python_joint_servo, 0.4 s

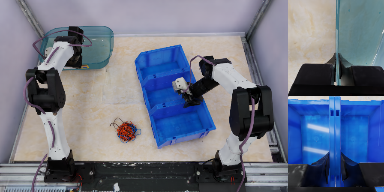R joints 8 100 69 -64 -43 -99, 280 -174 91, -16 68 -72, 97 24 1, 26. L joints -2 125 106 -56 -29 -94, 491 335 86, 25 47 -85, 96 1 29, 5. Camera -163 -28 950, 49 3 -87, 0 -100 -3
right.servo_j([0.134, 1.738, 1.212, -1.123, -0.758, -1.725])
right.gripper.move(0.026)
left.servo_j([-0.038, 2.178, 1.855, -0.980, -0.505, -1.634])
left.gripper.move(0.005)

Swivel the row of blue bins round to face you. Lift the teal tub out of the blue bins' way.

right.servo_j([0.137, 1.738, 1.214, -1.158, -0.765, -1.733])
right.gripper.move(0.000)
left.servo_j([-0.038, 2.169, 1.852, -0.973, -0.506, -1.632])
left.gripper.move(0.000)
